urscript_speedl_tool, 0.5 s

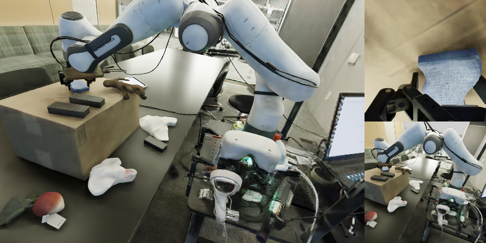R -445 373 805, -24 91 34, -79 2 -61, 76. Camera 644, 8 52 85, 99 -14 0

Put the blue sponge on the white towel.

speedl(in_tool([0.000, -0.001, -0.001, -0.01, 0.00, 0.00]), a=5)
rq_move(215)
